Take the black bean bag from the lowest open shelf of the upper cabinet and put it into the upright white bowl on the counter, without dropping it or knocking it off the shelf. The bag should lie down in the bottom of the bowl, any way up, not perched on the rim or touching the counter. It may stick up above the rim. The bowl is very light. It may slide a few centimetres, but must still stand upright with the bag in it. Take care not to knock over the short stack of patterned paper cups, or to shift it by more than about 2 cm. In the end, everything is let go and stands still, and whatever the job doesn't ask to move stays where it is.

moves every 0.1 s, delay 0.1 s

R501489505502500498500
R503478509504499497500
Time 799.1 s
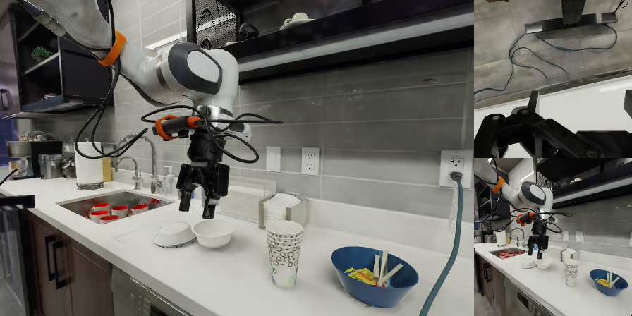C507 R478548363485596475434509574088e403451303

R505454520510498492500
R507433528515497488500
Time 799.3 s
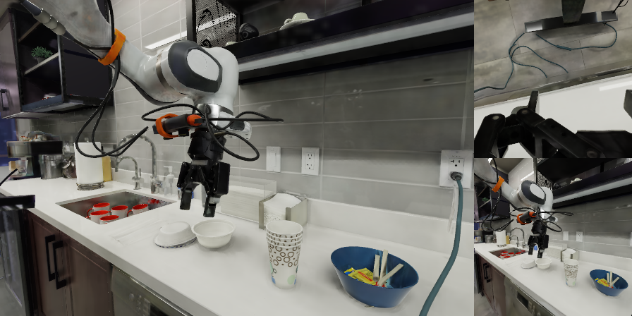C507 R479545365487596477434509574088e402451302

R507416535520496484500
R506407536523495482500
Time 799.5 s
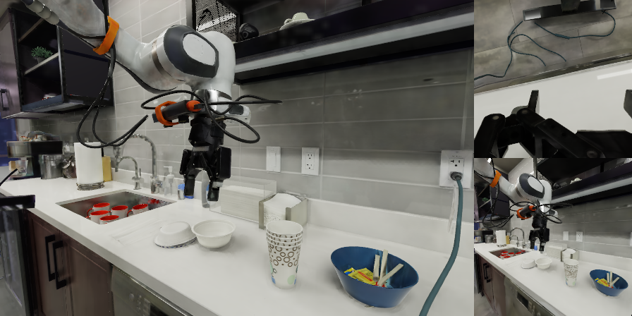C507 R481535370494599484433508574088e398451299

R505408536525495480500
R505411535526494479500
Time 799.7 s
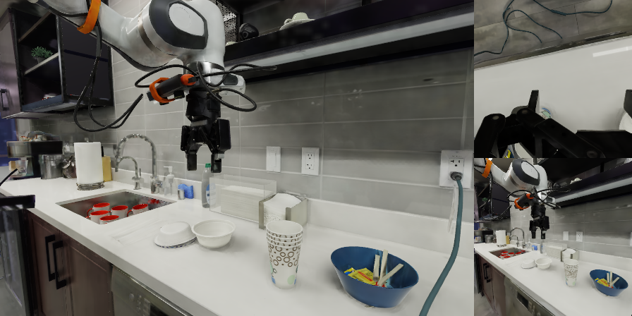C507 R482521376504600497433506574088e393452295

R506416533526494479500
R506420532526494479500
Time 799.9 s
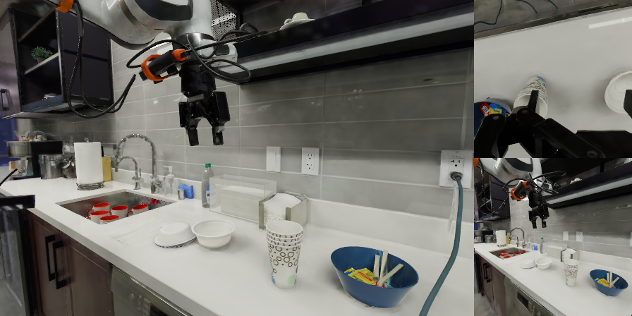C507 R483508381516598510432504573088e389453290

R506423532526493480500
R506424531525493480500
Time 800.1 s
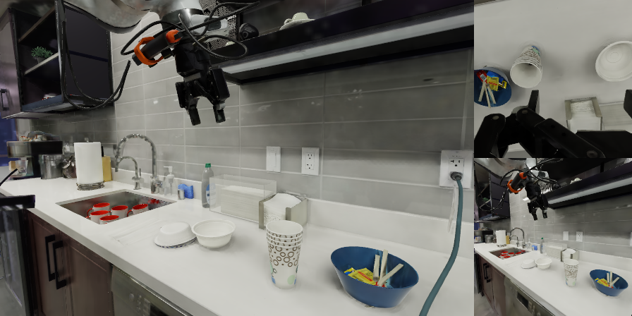C507 R485496386526594523430502572088e385455286

R505425531525493480500
R506426530525493479500
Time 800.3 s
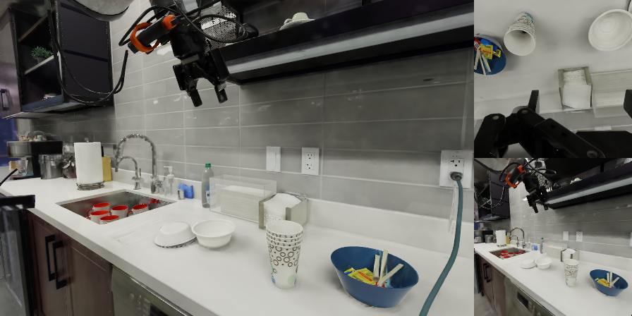C507 R486485391535587536428500570088e383456283

R505425530525493479500
R505426530525494479500
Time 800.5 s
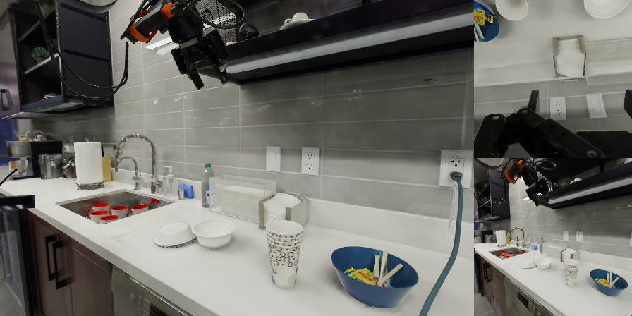C507 R488473396543577548427499568088e381457281

R505424530525494480500
R506423531525493480500
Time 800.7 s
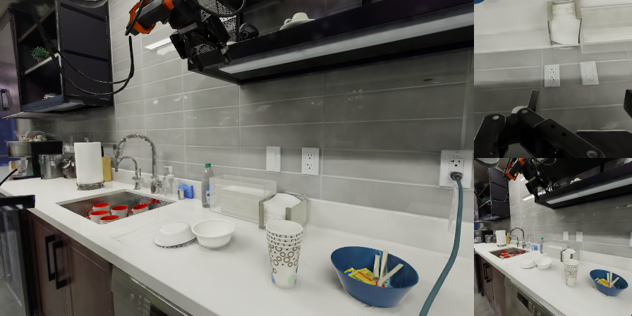C507 R489461401550564558425499566088e381458280

R508421534524493480500
R511420537523494480500
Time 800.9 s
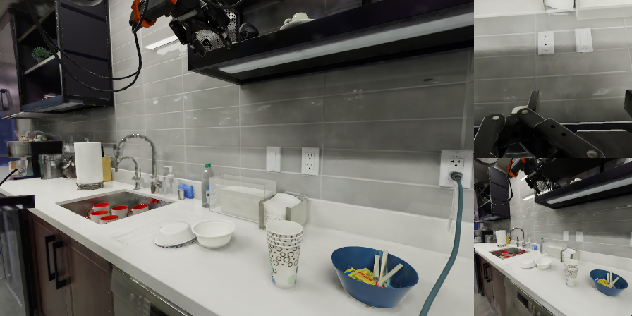C507 R489449406554550567423498564088e382458279

R518426543520494482500
R524431550517495484500
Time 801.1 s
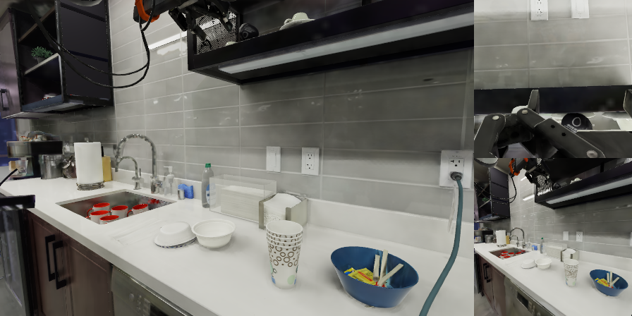C507 R490437410557536573421498562088e384457280

R529447552512496489500
R533460552508497492500
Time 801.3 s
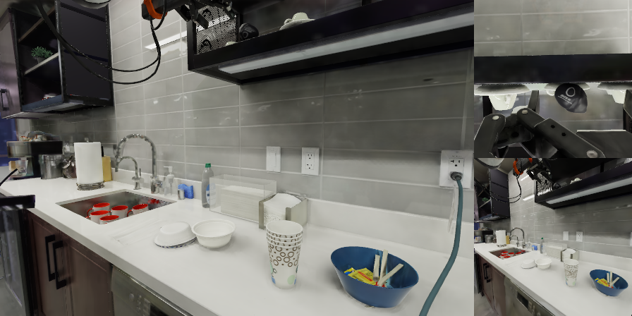C507 R493429417558527577420499560088e388455284

R529474543504498495500
R525482535502498497500
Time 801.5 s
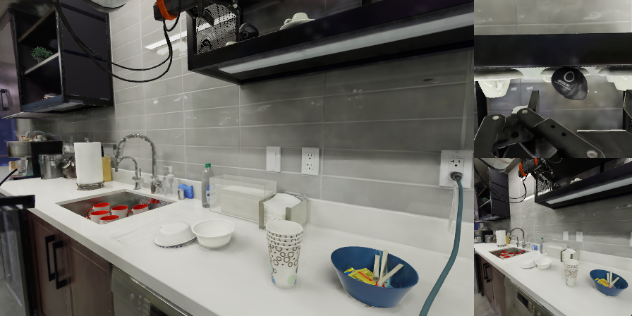C507 R497426423558523578420499560088e392453289

R517486523
R510488514
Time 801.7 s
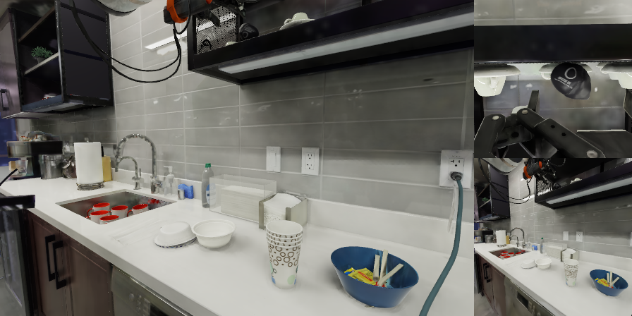C507 R500425427558523578420499560088e395452293

R505490507
R503491504
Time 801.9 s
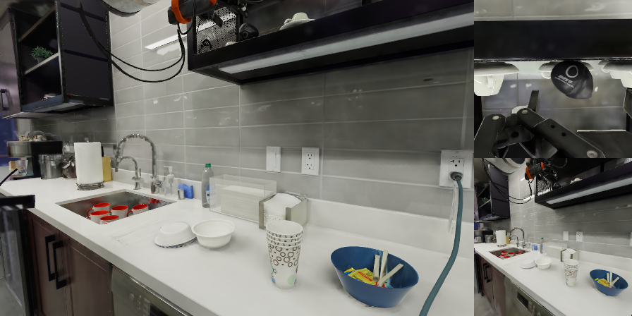C507 R501424428558523578420499560088e396452294

R502493503
R502495503
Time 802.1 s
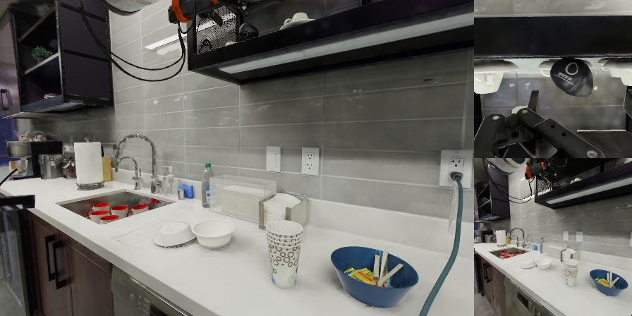C507 R501423428558522579419499559088e397451294

R502498503
R502500503
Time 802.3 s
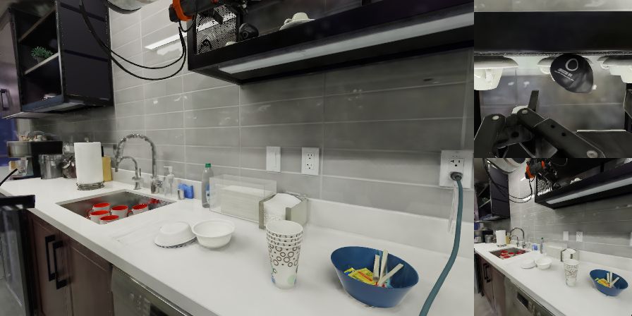C507 R501422428557522579419500559088e397451295

hold
hold
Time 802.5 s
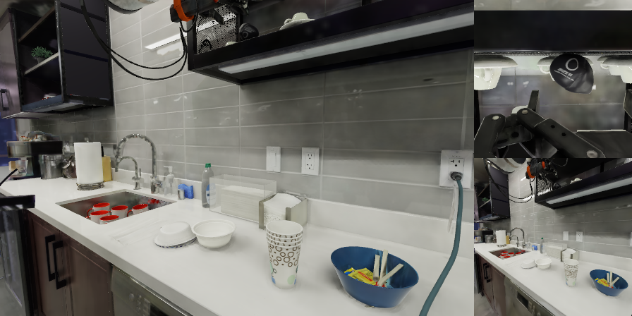C507 R501423429557522579419500559088e398451295

hold
hold
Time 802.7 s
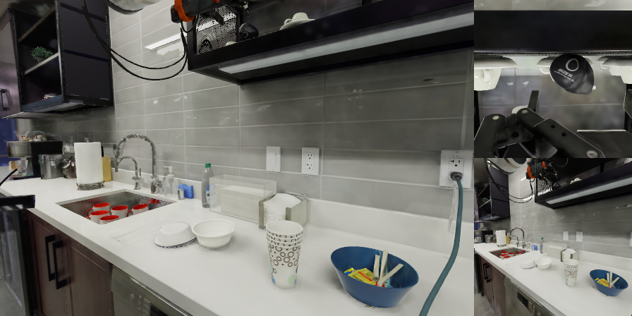C507 R501422429557522579419500559088e398451295

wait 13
R505502507
R512504515
R521507528
R529508539
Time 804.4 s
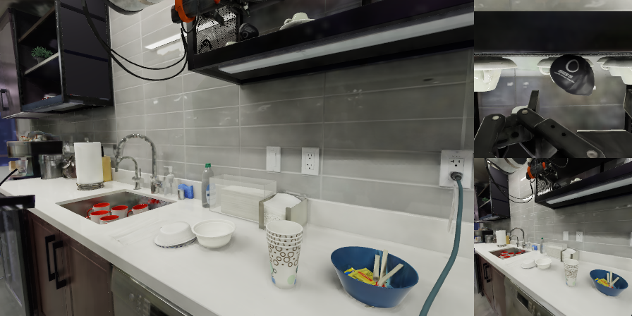C507 R502424430557523579419500559088e399451297

R531506543
R531504543
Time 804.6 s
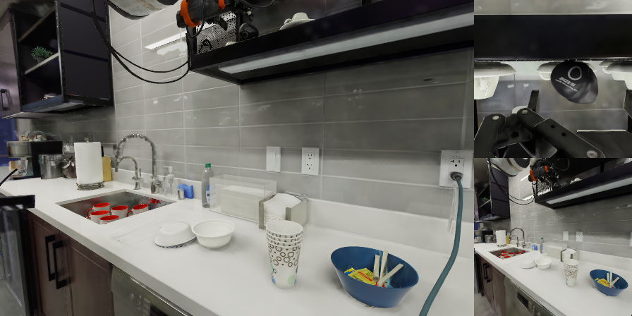C507 R506426435557523579419500559088e402451301

R526501536
R521498528
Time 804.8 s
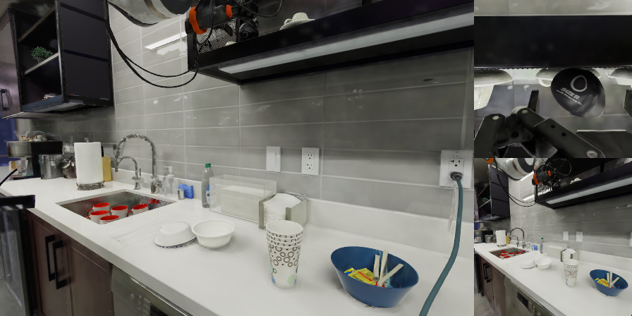C507 R510427440557523579419499559088e405451305

R514495519
R509494512
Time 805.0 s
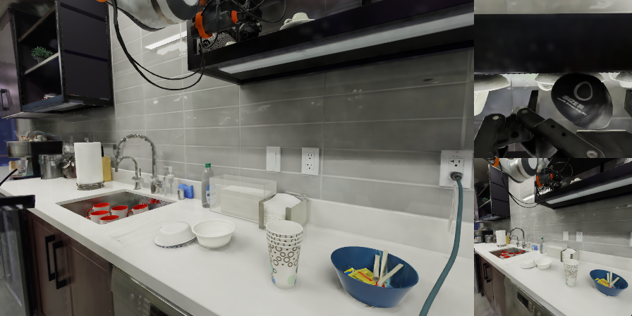C507 R512428443557523579419499559088e407451308

R505494508
R504496506
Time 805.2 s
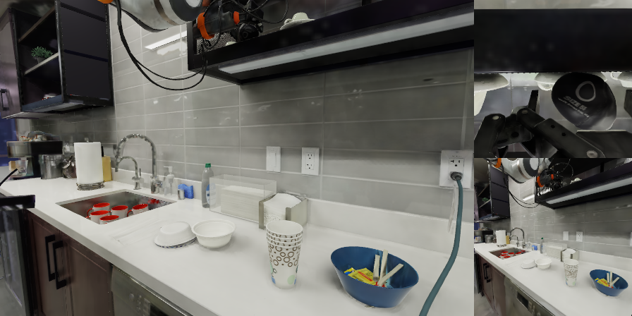C507 R512427443557523579419499559088e408451309

R503497505
R504498505
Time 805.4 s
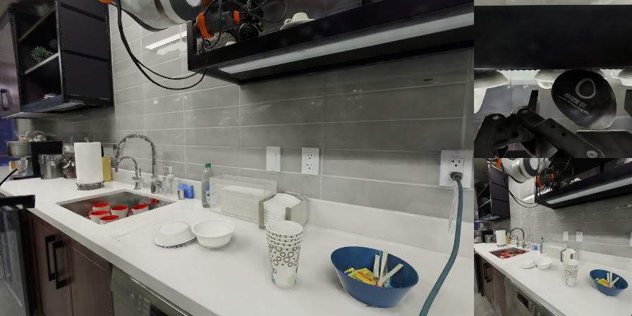C507 R512427443557523579419500559088e408451309

R504499505
R503499504
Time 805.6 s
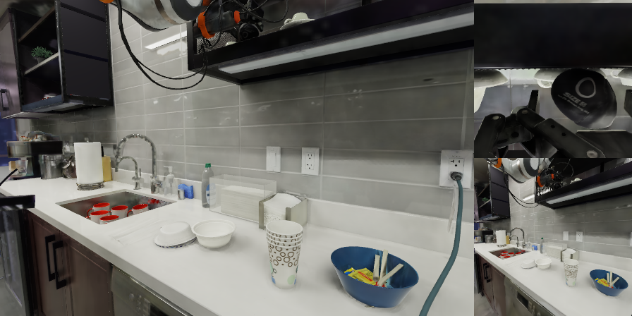C507 R513426444557522579419500559088e409451310

R502499503
hold
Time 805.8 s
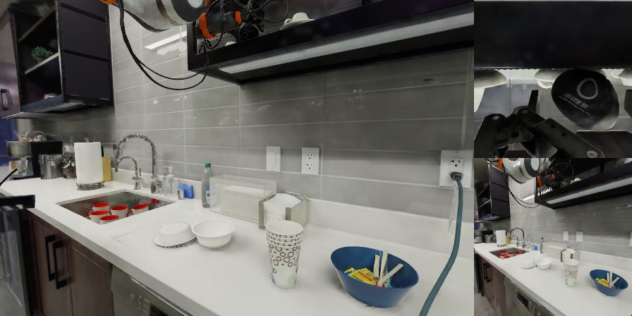C507 R513426445557522579419500559088e409451311

hold
hold
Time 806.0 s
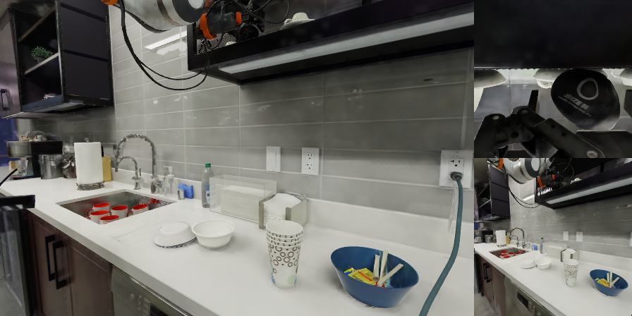C507 R513426445557522579419500559088e409451311

hold
hold
